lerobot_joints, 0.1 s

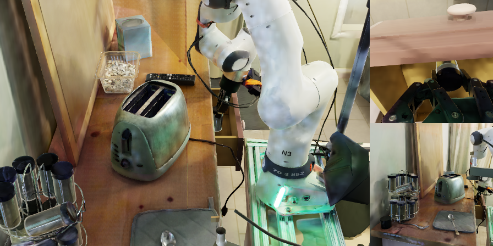R joints -39 35 -28 -132 77 151 -133, 186 -455 -134, 28 -1 -96, 0 100 -1, 45. Camera 213 959 874, 6 -80 -60, -100 -7 0
{"j1.pos": -38.8, "j2.pos": 34.9, "j3.pos": -28.1, "j4.pos": -132.5, "j5.pos": 76.7, "j6.pos": 150.9, "j7.pos": -132.8, "grip.pos": 51}

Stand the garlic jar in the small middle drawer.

{"j1.pos": -39.5, "j2.pos": 38.2, "j3.pos": -26.8, "j4.pos": -129.1, "j5.pos": 78.9, "j6.pos": 151.9, "j7.pos": -135.5, "grip.pos": 5}
